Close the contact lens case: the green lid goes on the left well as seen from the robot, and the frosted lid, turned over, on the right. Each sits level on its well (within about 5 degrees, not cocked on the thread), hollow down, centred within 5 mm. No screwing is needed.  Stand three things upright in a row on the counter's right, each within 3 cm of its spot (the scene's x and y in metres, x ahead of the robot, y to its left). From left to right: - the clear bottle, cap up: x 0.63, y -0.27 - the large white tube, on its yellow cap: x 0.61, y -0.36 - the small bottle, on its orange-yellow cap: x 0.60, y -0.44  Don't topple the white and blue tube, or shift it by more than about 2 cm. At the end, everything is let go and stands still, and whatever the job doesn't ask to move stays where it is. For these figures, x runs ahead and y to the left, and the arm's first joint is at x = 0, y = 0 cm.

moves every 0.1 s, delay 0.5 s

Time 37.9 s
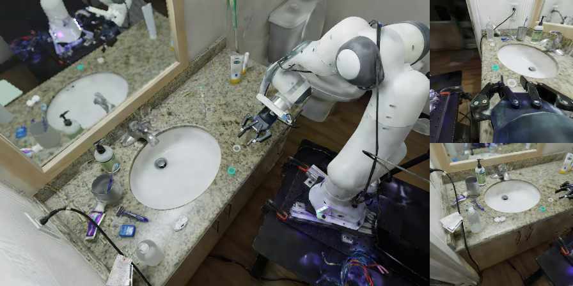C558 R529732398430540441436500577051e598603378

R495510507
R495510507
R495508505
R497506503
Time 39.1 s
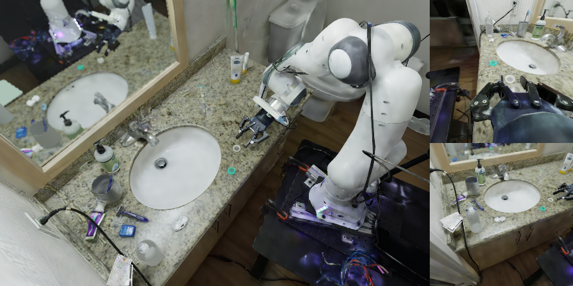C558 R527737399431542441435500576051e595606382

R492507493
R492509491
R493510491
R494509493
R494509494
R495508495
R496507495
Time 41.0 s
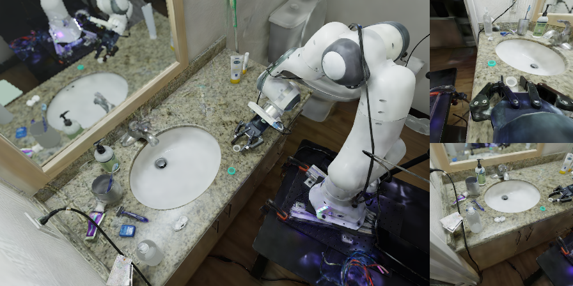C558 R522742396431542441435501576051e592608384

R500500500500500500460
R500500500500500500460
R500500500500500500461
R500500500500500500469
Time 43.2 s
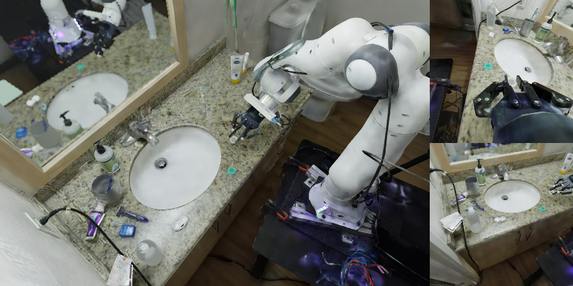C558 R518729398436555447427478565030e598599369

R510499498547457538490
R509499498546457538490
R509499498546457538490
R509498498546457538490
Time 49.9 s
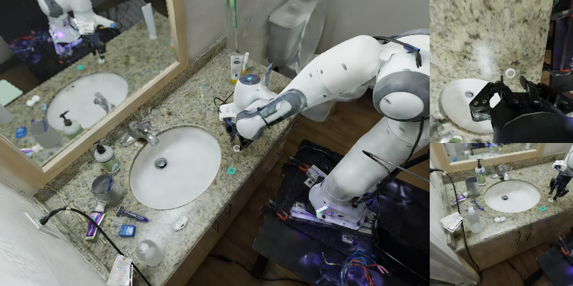C558 R523738396497600495569498428052e600596352

hold
hold
hold
hold
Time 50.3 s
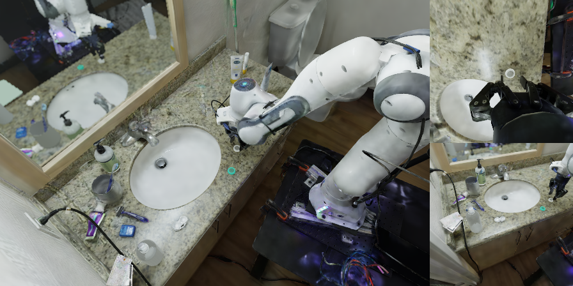C558 R523738396500600499569499428052e600596352

hold
hold
hold
hold
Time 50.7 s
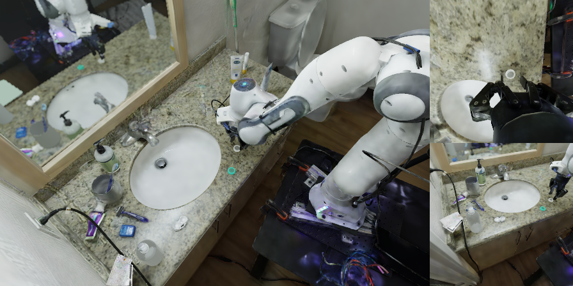C558 R523738397501600500569499427052e600596352

hold
R501506499
R502510499
R502512499
R502515499
R501516499
R500516500
R500516500
R500515500
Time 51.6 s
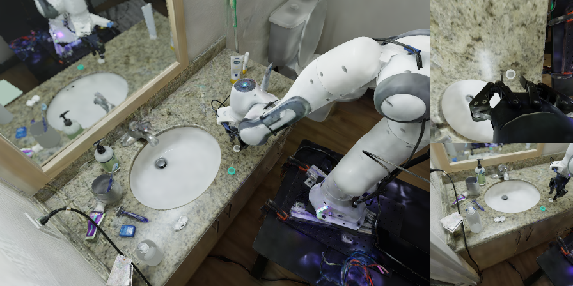C558 R524738397500600501569501427052e599596352

R500514500
R499511500
R499508500
R499507500
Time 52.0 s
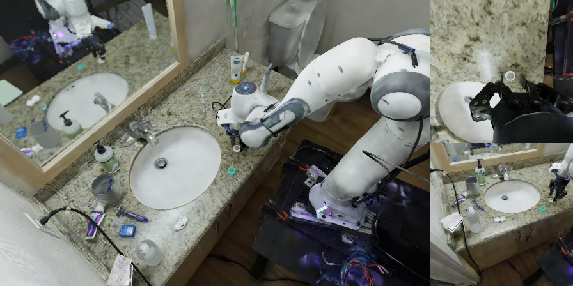C558 R524741397500600501569501427052e598596353

R499505500
R499505500
R499505500
R499504500
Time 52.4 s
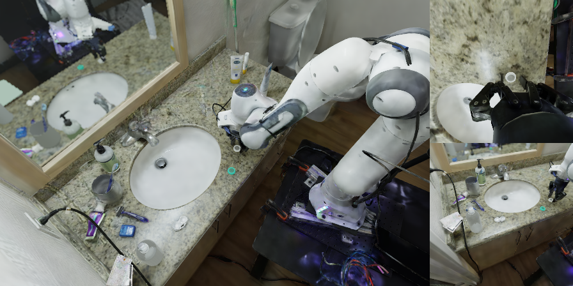C558 R524743397500600501569501427052e597597355

R499502501
hold
R499499502
R499499502
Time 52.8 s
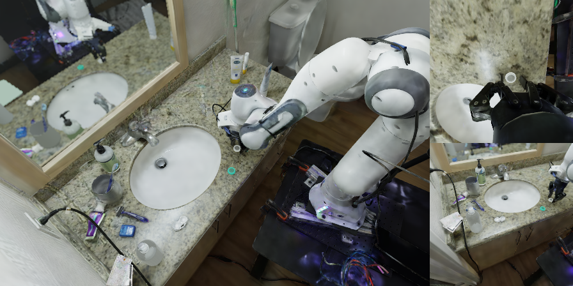C558 R524744397500600501569500427052e596597355

hold
hold
hold
hold
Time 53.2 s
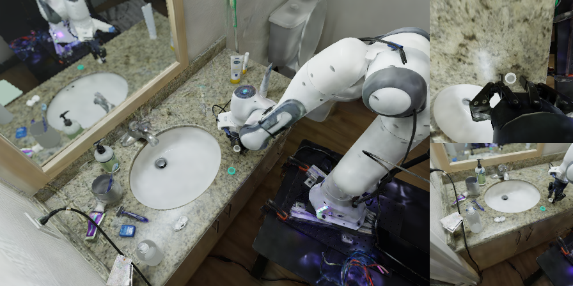C558 R524745396500600500569500427052e596597356

hold
R500500499499500500460
R500500499499500500460
R500499499500500500460
R500499499500500500460
R500499499500500500470
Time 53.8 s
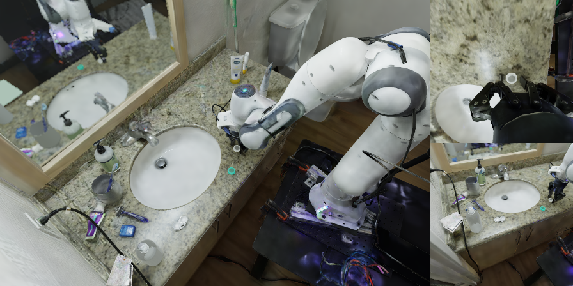C558 R524745397500600500568500427052e596597356

R500499499500500500470
R500499499500500500470
hold
hold
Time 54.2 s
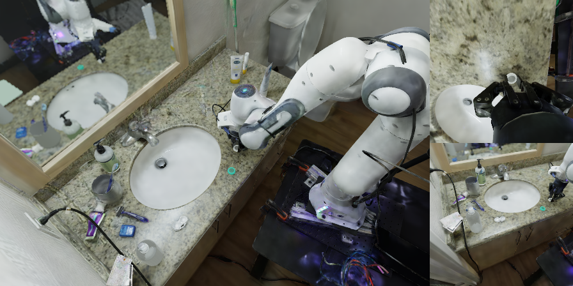C558 R524745397500600500568500427030e596597356

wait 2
R499489497
R498478496
R491472485
R485468474
R484472470
R481479464
R480485461
R478489459
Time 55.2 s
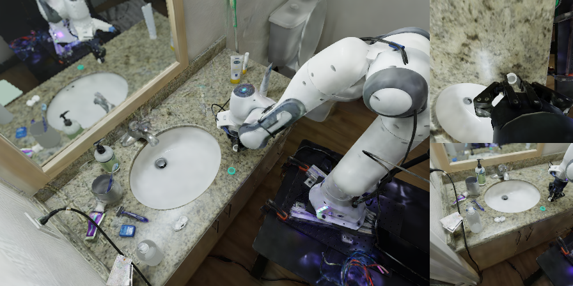C558 R523743397500600500569500427030e596597355

R476492457
R475493457
R474494457
R473496457
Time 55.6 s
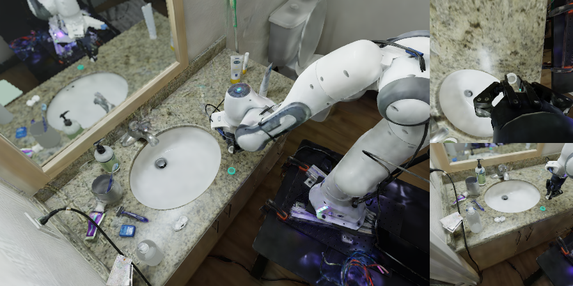C558 R517736389500600501570501428030e599596350

R472498457498502499490
R472499458498502499490
R471500459
R471500460
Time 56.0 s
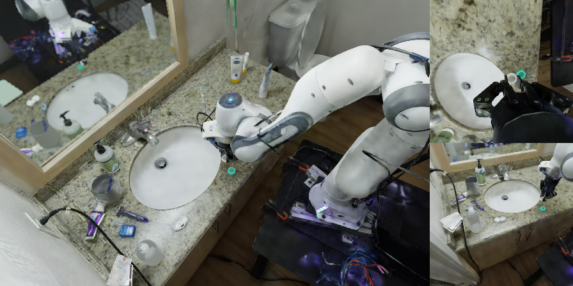C558 R510733377499600502570502428030e599595347

R471501461
R471501461
R470501461
R470501461
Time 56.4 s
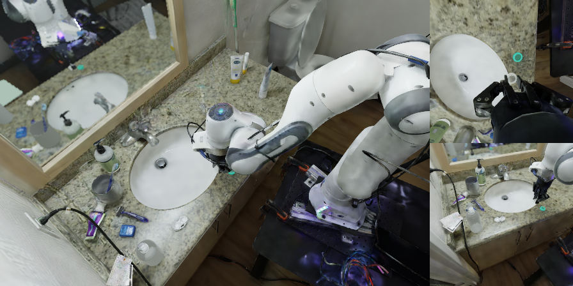C558 R502731364499600501569501428030e597596346

R470501460
R470501460
R470501460
R469501460
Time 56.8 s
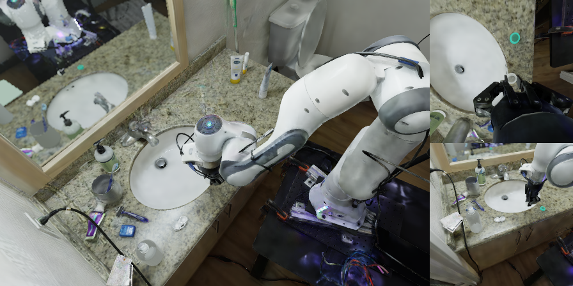C558 R494730351498600500569501427030e592597347

R469501460
R470501463
R477502472
R479503477
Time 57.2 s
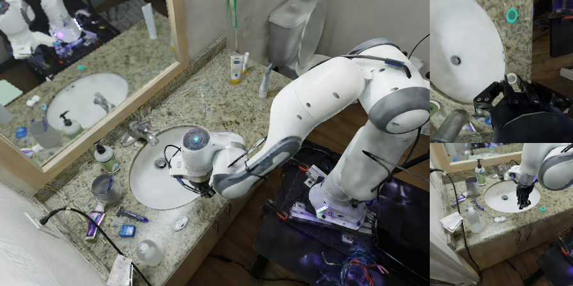C558 R485729338499600500569501427030e585599348

R482503481
R484503483
R486502484
R488502486
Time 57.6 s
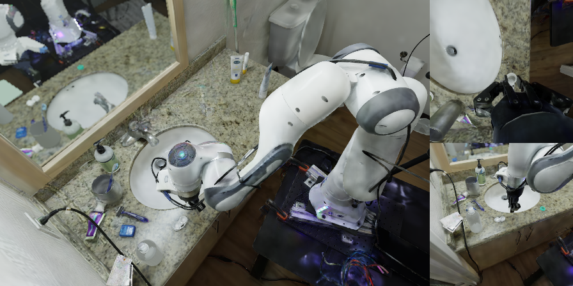C558 R478728327499600500569501427030e580602348

R490502489
R491502491
R492503492
R492503493
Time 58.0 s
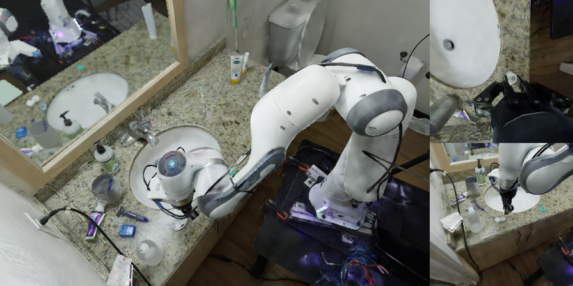C558 R474728321499600500569500427030e575604349

R493503493
R494503495
R496503497
R497503499
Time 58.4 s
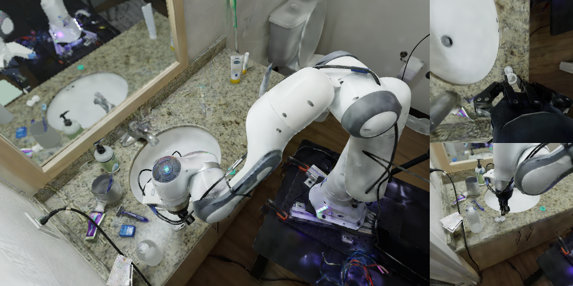C558 R471728317499600499568500427030e573606348

R498503501
R499503501
R499503501
R499503500
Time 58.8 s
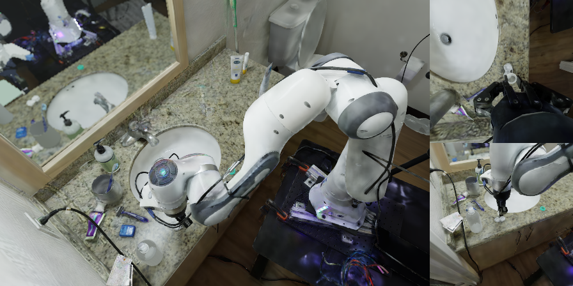C558 R470728315499600499568500427030e571607348

R499502500
hold
hold
hold
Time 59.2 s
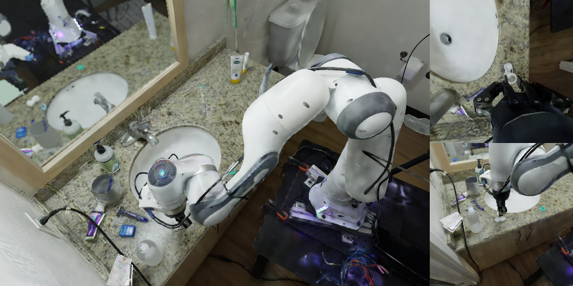C558 R469728315500600500568500427030e570607348

hold
hold
hold
hold
